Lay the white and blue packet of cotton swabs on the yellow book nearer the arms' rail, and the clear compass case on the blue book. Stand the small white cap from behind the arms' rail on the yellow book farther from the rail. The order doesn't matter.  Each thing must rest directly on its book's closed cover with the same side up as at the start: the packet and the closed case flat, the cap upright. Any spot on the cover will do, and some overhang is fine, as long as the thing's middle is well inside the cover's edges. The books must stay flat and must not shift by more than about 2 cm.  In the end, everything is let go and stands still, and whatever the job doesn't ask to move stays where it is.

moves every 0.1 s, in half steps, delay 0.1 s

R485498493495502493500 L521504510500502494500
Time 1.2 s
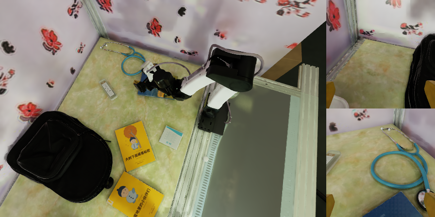C572 R472668345428534560564499577093 L411645177404525509507491599093

R472496487489506487500 L542506521498504490500
R445490478480512480495 L583510535497506480495
R428486471473518472495 L615510547497508474495
R421500465464524460490 L640526551493508464493
R426530461457528446491 L649544546488504455495
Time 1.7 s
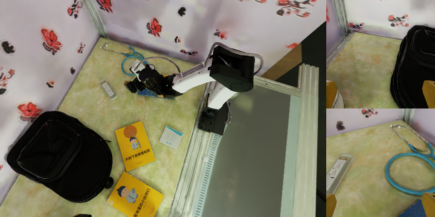C572 R459663340430544556564503577087 L424644186407532517515491598088

R437560455451532435490 L653554540484500450494
R449572453447532432493 L650544530483496453500
R459578451451532435490 L647532523482492458494
R466582448452528439493 L645530517483490459495
R480582450465520451493 L640532515480488463493
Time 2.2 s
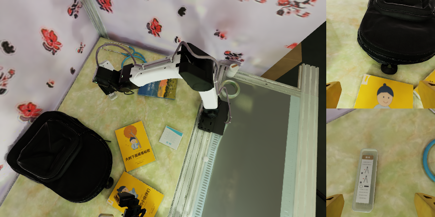C572 R434666333453575546575506566071 L457651204424558529529491595079

R491578452478512463495 L635538514478486463495
R507564461488508473500 L633534513479486465494
R504544471496506482500 L630526518481488466500
R505524483498504490500 L632522524483490466494
R507512491499504492500 L637526531482494464495
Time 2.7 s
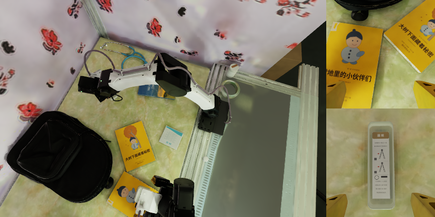C572 R428677326468586539579502561065 L485658215441577525533495594070

R507508495500502494500 L640530532479498465493
R507506495500502494500 L643530535478500463495
R507508495502502493500 L643528537476502464494
R507508495502502493500 L644528539474504463500
R508508497502502493500 L642532538472506465494
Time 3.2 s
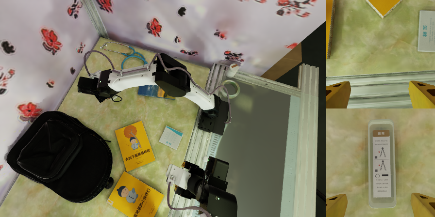C572 R428678326469587538580502561065 L518665230464591520537495593059

R508506497 L641538536471508466500
R504504500 L624548525474506475494
L609554518477502485500
R500498504 L573546503483500494500
R500498504 L549534501489498498500
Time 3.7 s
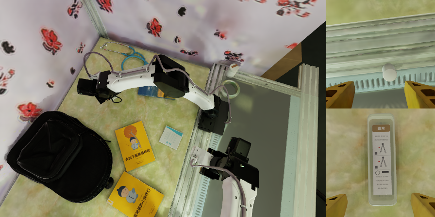C572 R429679325471588538580500560065 L544674241483598511543497590051

R500498504 L521516494491496499500
L509504497494496500500
L504500494494496502500
L502500493494498502500
L501504491494498502500
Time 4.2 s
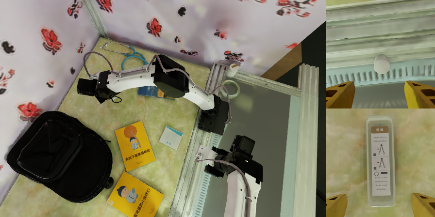C572 R429679325471587539580500560065 L549677242484598510542498591051

L500504489492498503500
L498504490492498503500
L498502490495500504500
L495500487495500504500
L496498489
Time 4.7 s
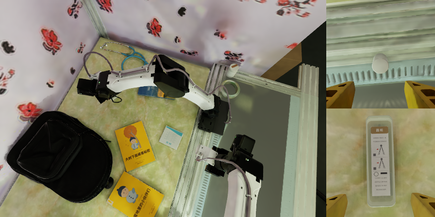C572 R429679325471587539580499560065 L549678242484598508541499591051

L495498491
L495498498
hold
hold
hold
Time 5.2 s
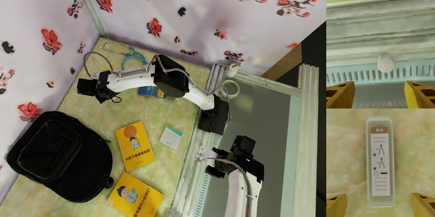C572 R429679325471587539580499560065 L549677240483598506541501591051

hold
R489508517 L497518510
R477518536 L495536515
R466528553500498500500 L495554517
R465532566 L497566520
R474538556 L495568515
R483542536 L494564513
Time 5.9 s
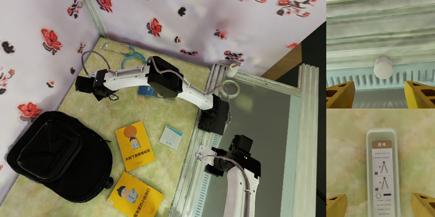C572 R424683331472587540581498559065 L549683241483598505541502591051

R490538512496492501500 L496552512
R487532505495492504500 L496544512
R490524502495494504495 L495532510504502499495
R493522498494494502495 L494524507502502499495
R497522497494494502500 L493520505502502499495
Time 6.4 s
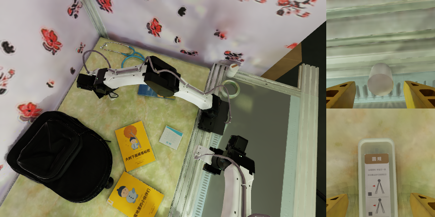C572 R422687335472587541581498559062 L550689242483598506541502591048

R499520498494494502500 L493520505
R499518498494496502500 L492520503
R499516498494496502500 L491518503
R496508500 L492516503
R496504501 L497510503
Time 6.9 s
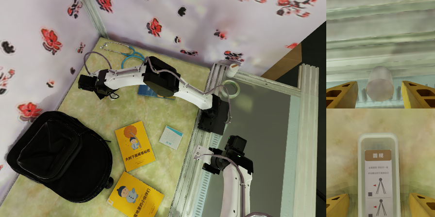C572 R422689334472587540580498560061 L549690242483598506541501591045

R500500504498498501495 L499504503502502499495
R501500504500500500495 L500500500500502500495
R503500503500500500495 L500498500500500500495
hold
hold
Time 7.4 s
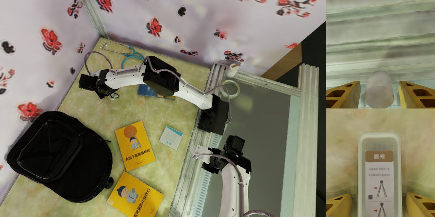C572 R422691335471588538579500561055 L549692242483598507542501591039

R498492501
R498492501
R498492501
R498492501500500500495 L500498500500500500495
R498492501500500500495 L500498500500500500495
R498492501500500500490 L500498500500500500490
R498492501500500500490 L500498500500500500490
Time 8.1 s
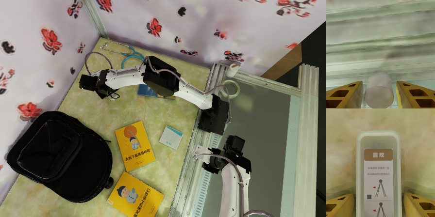C572 R422691335471588538579500561048 L549692242483598507542501591032

R498492501500500500490 L500498500500500500490
R498492501500500500490 L500498500500500500490
R498494501500500500495 L500498500500500500490
R500496500500500500495 L500498500500500500490
R502500499502500499495 L500498500500500500495
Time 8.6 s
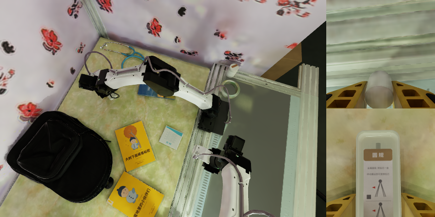C572 R422690335471588538579500561041 L549692242483598507542501591023

R502500499502500499505 L500498500500500500495
L500498500500500500495
L500498500500500500505
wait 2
R503488501 L500486500
R502476499 L500474500
R500456500 L500454500
R498436501 L500438500
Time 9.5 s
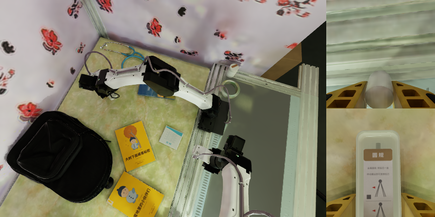C572 R423690334472588538579499562041 L549691242483598506542501591023

R505416502 L485420501
R518408502502500506500 L471406502504498500500
R563416504503500508500 L418414509
R602428510504500511500 L374430516506500500500
R633450515504500511500 L340454523
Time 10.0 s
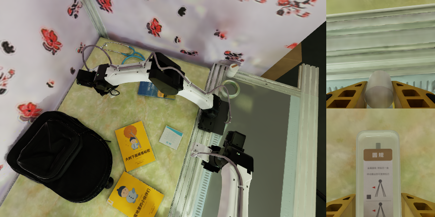C572 R429680334473589538578497562041 L543680245484598507539500592023

R623462521505500519500 L330480518501504504500
R610470521505500524500 L339492519504510505500
R606474516505498526500 L348492526508512504500
R603474513505496526500 L349484536514514503500
R605474513505494526500 L346480544516514503500
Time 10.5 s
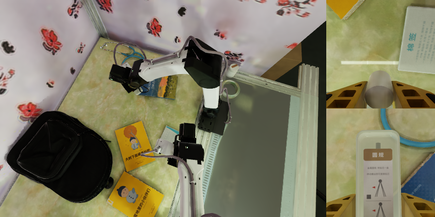C572 R462677337474588540579496561041 L507679248483598503533503594023

R605480513505494524500 L346480546516514503500
R609488511504494522500 L347480554516514503500
R586512507501494515500 L354492560516514503500
R561532503499494509500 L361514557513516501500
R521540499498492505500 L413540541506516498500
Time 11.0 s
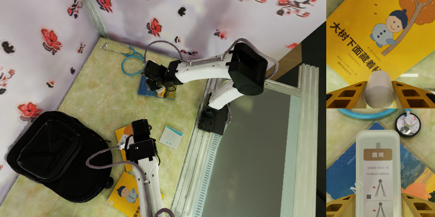C572 R488677339469586541580500560041 L472676253480598507532499595023

R500538496497494503500 L457554533500514496500
R487524499498494505500 L491546529500512496500
R487524499497496503500 L507534531503512497500
R494526496 L507522530506508498500
R499528496496498501500 L507518530508506497500
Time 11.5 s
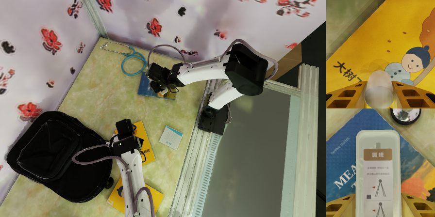C572 R491683339470587539578499562041 L463685253483599502535504594023

R499522496 L506514528508506497500
R497518497 L506510528508506497500
R495512498 L506504528510506498500
R495512498 L506502528510504498500
R497512497 L506504528510504498500
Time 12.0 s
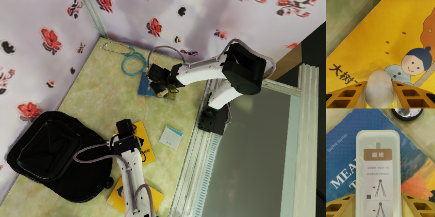C572 R491684339471587539578498563041 L463686253483599502536505593023

R497512497 L506504528510504498500
R497510497 L505504524508504499500
R495506498 L504502518506504500500
R496502500 L504502511
L503500508
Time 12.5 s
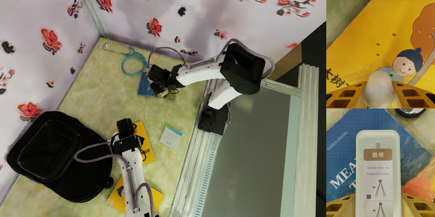C572 R491686338470587538578500563041 L463687255484599505537502593023

hold
hold
hold
hold
R502500499499502498522 L499500498498500501527
R502500499499502498522 L499500498498500501527
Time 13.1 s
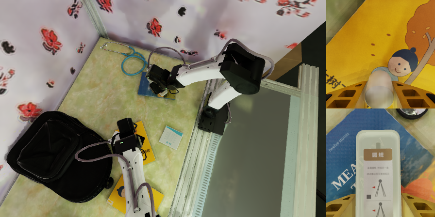C572 R491686338469587538578500563045 L464687257484599506538500593028

R502500499499502498514 L499500498498500501516
hold
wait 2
R502488499 L499488498
R502476499 L499476498
R500454500 L499458496
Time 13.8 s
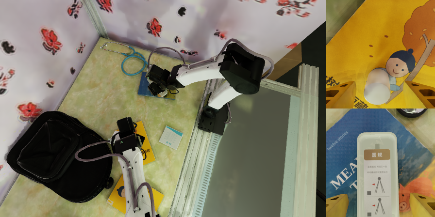C572 R491686338469587538578500563063 L464687257484599507538500593048

R494434502 L500444489
R495424504 L505430483495500498500
R498426501 L505418479492500496500
R511432496501500502514 L547428483490500491514
R522434490500500500514 L588442489488500485514
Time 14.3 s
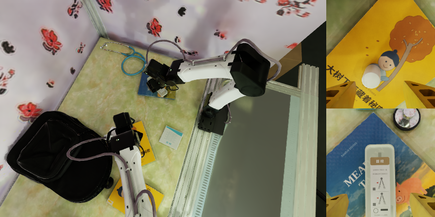C572 R490678339469587538578500563063 L462678260483598509538498593048

R537438480500500500516 L634476493484500480517
R550442473500500500510 L657496498483498476510
R553454470500500500510 L657518498482494475515
R551464471499500498505 L651534498482490475510
R543480473499500496506 L628544496484488480514
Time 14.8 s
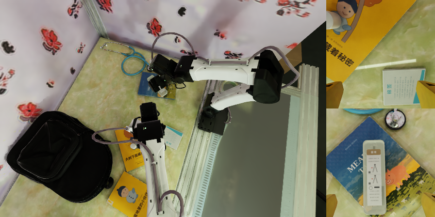C572 R496666336468587538578501563088 L489672266492599506545498589078

R539492477 L611548495486486486509
R529498485 L577540495490486491508
R520500491 L550534497493486494500
R516502492 L522520496496486495500
R512502493 L509512495499488496500
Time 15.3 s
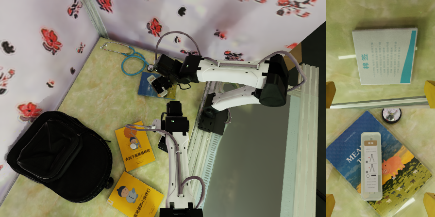C572 R500664334469587537578501563092 L508679267498600500544500590092

R512500493 L500508494497490497500
R511500494 L497508492497490497500
R509500497 L497508491497492497500
R506500498 L498508490497492497500
L500508489497494497500
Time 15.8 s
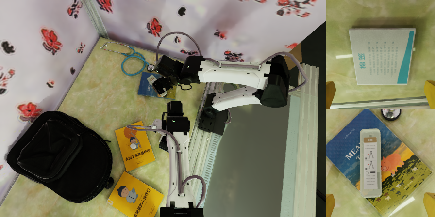C572 R501664333469588537578501563092 L509680267498600501542500591092

L500506489496496500500
L499504492
L499500496
L499500496
L499500496
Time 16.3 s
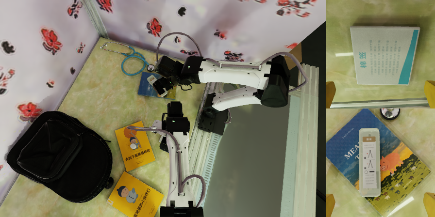C572 R502665333470588538578500563092 L509681267499600500540500592092

L499500496
L499500496
L499500496
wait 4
L499518503502504499500
L496536512504506499500
L496546518506508500500
L494544530511508500500
L496540529511508500500
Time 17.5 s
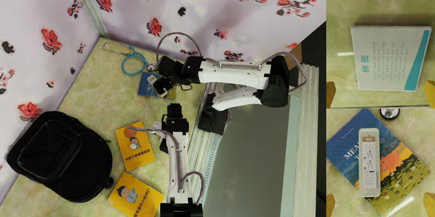C572 R502665333470588538578500563092 L509685265499600498541502591092

L494532525508506499500
L496520523508504499500
L495512521508504499500
L496508518506504500500
L497506516506504500500
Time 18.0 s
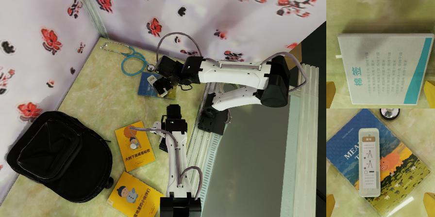C572 R502665333470588538578500563092 L509689267499600499542501591092

L497506516506504500500
L497506516506504500500
L498506511
L498504507
L500504504
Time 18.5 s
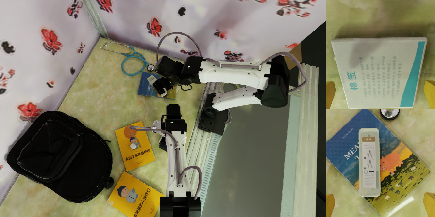C572 R502665333470588538578500563092 L508690268499600502543499590092

hold
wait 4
L500500500
L500504500498500501500
L501510497
L500514496496500500500
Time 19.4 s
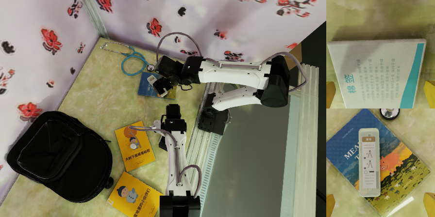C572 R502665333470588538578500563092 L508691269499600502544499590092

L500514496
L500514496496500500500
L501510497
L499506498
hold
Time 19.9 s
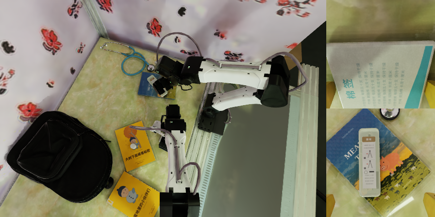C572 R502665333470588538578500563092 L508693268499600500544500590092

hold
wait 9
L501502497498500501495
L501502497498500501495
L501502497498500501490
L500502496498500501490
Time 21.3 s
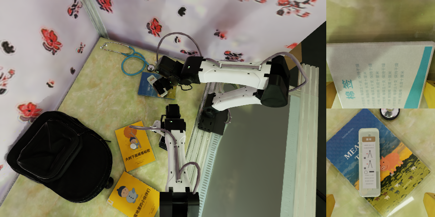C572 R502665333470588538578500563092 L508693269500600500544500590089

L500502496498500501490
L500502496498500501495
L500502496498500501495
L500488496498500501495
L500476496498500501505
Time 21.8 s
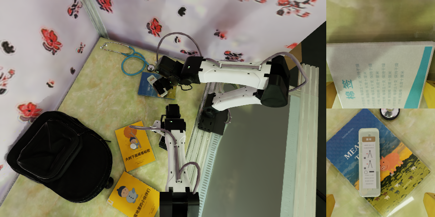C572 R502665333470588538578500563092 L508693269500600500544500590089

L500456496
L500436496
L493416488503500503500
L485400478508500504500
L459408434508500505500
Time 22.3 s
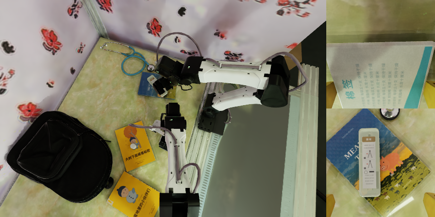C572 R502665333470588538578500563092 L508690267500600497544503590089

L432408397515500507500
L411416375521500510500
L402428391529502511500
L405444405534506511500
L408458406532508512500
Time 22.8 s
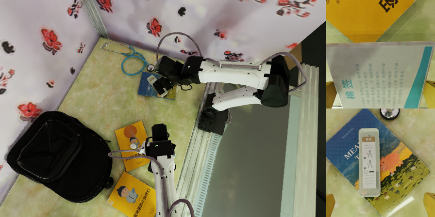C572 R502665333470588538578500563092 L496683240500600492541507591089

L409462403531508514500
L407462402531510516500
L406464400531512516500
L405468397528512518500
L419486408522514513500
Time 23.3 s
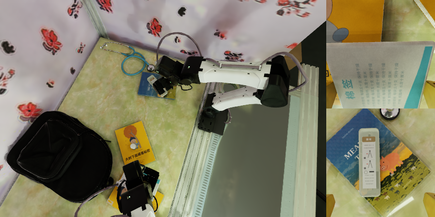C572 R502665333470588538578500563092 L479681213498600499539502592089

L435504422517516511500
L462520461511518507500
L480526492510516503500
L488516515510514505500
L494514517507510502500
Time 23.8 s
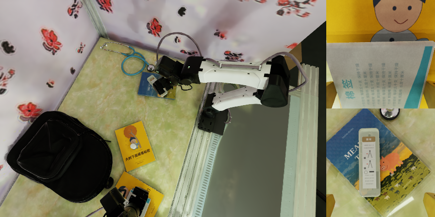C572 R502665333470588538578500563092 L470686197499600498541502591089

L497510514507506502500
L499506513507504502500
L497500514510502503500
L497496514510502505500
L495496515510502505500
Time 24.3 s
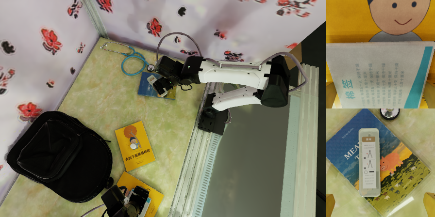C572 R502665333470588538578500563092 L470689196502600496543503590089

L495496515510502505500
L497496514510502505500
L497496514510502505500
L496496512510502503500
L498496511508502504500
L499494509507502502500
L498494507505500502500
L498494505
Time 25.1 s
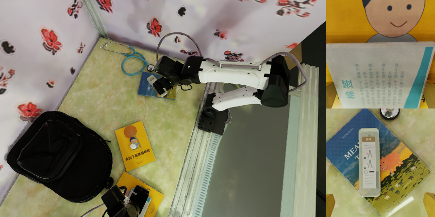C572 R502665333470588538578500563092 L470689197501600498544501590089

L497494503
L496494501
L498494501
L499496498
hold
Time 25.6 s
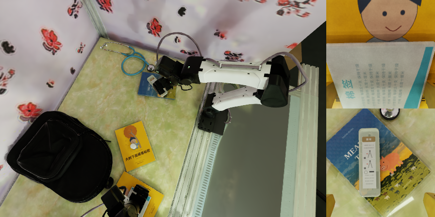C572 R502665333470588538578500563092 L470689198500600500544500590089

hold
hold
L499498498500500500514
L499498498500500500505
hold
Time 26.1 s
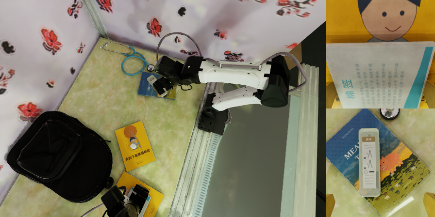C572 R502665333470588538578500563092 L470689198500600500544500590091

hold
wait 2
L501488497
L501476497
L502456499
L499442503
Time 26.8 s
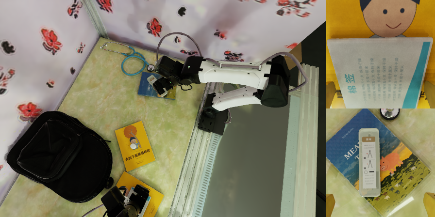C572 R502665333470588538578500563092 L470688198500600500544500590092

L503418497
L512402485
L524408472494500496500
L532424465493500494500
L528458466491500493500
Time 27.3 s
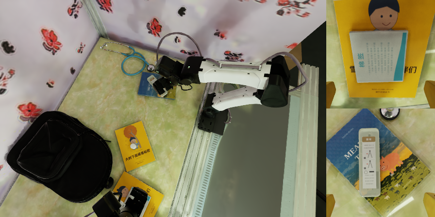C572 R502665333470588538578500563092 L470671198497600504545498590092

L521482475491500493500
L509492488494500496500
L501492497
L500494500
L499494503
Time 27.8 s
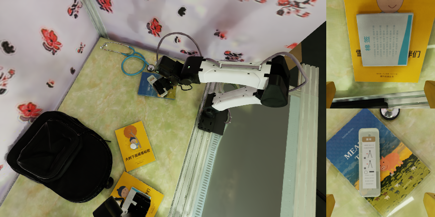C572 R502665333470588538578500563092 L473668194500600500544500590092

L499494503
L499496503
hold
hold
hold
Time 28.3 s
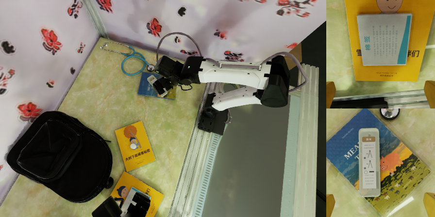C572 R502665333470588538578500563092 L473667194500600501544500590092

hold
hold
hold
hold
hold
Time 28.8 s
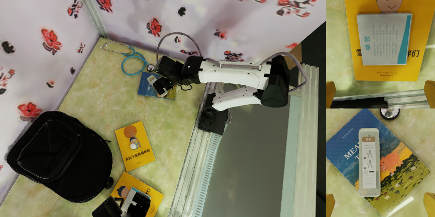C572 R502665333470588538578500563092 L473667194500600500545500590092

hold
hold
hold
hold
hold
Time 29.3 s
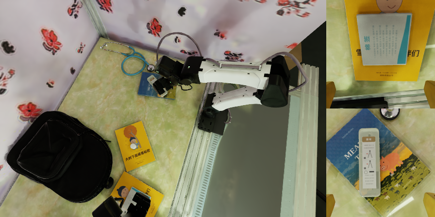C572 R502665333470588538578500563092 L473667195500600500545500589092

done
